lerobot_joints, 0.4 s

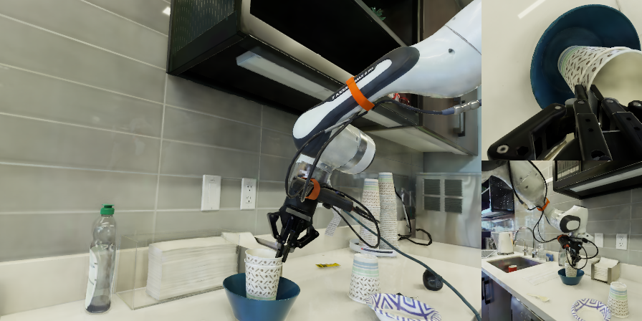R joints 1 16 -5 -108 22 132 18, 663 14 135, 17 25 -95, 53 79 31, 5. Camera 228 533 294, 76 -65 8, -65 -75 6
{"j1.pos": 1.4, "j2.pos": 16.5, "j3.pos": -4.9, "j4.pos": -108.0, "j5.pos": 22.2, "j6.pos": 132.5, "j7.pos": 17.9, "grip.pos": 5}

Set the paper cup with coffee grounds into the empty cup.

{"j1.pos": 1.4, "j2.pos": 16.4, "j3.pos": -4.9, "j4.pos": -108.0, "j5.pos": 22.3, "j6.pos": 132.0, "j7.pos": 17.9, "grip.pos": 37}
